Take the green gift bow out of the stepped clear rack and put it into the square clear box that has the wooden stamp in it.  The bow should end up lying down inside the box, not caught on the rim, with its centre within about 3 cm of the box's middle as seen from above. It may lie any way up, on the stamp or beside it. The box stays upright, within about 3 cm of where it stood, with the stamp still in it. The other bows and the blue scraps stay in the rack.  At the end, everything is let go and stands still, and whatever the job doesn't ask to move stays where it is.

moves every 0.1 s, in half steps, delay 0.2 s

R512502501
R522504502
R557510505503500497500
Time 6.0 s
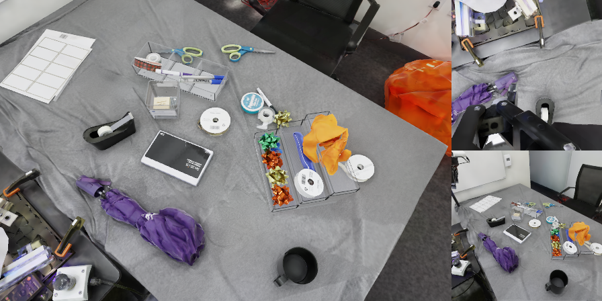C563 R378612339476596488448498585088e326530250

R589514507
R632520508504498493500
R660524511504496491500
R680528514505496489495
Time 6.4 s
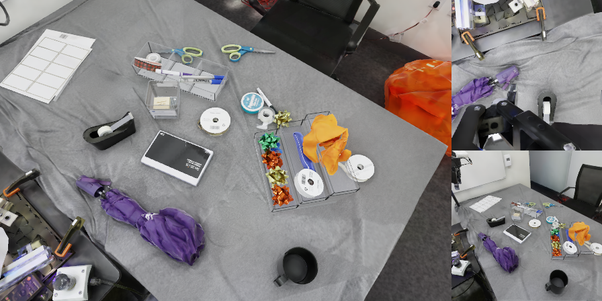C563 R384614340478597490448497585088e328529252

R688532516505496489495
R689534519505494487494
R689536519506494485500
R689540519507494483495
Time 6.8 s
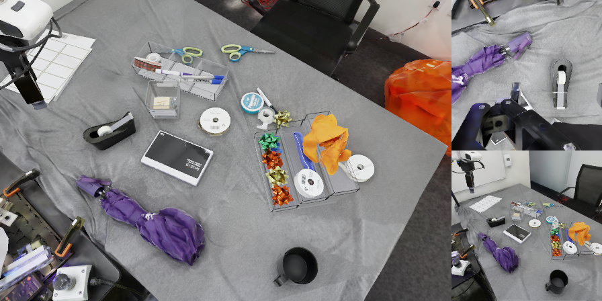C563 R412619341486599495447497585082e338525262

R688542516507494483500
R688546516507494483500
R688548516507492481500
R688552516507492481500
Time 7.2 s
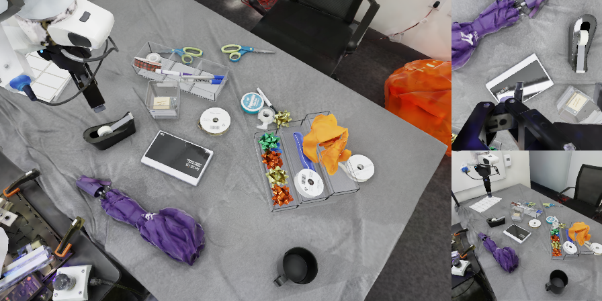C563 R434625344494600500446497584077e349524272

R688556516507492481500
R686562516507494481500
R686568518508494484500
R683574521510494484486
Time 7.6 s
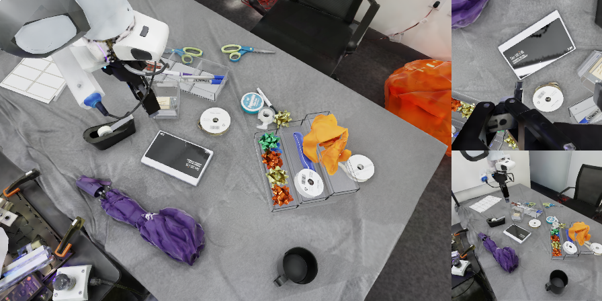C563 R460632346504600505444498583077e363525282

R683580521510494486486
R678586522510494486489
R678592522508494486500
R672600522507496487500
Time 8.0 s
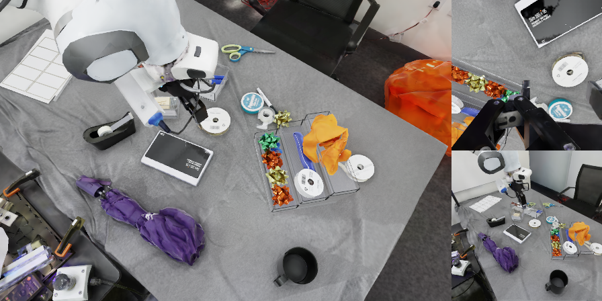C563 R487644347514598511442499582063e380533293

R669608524507496487500
R654610526506496491500
R642612525505496495500
R618600525505496497500
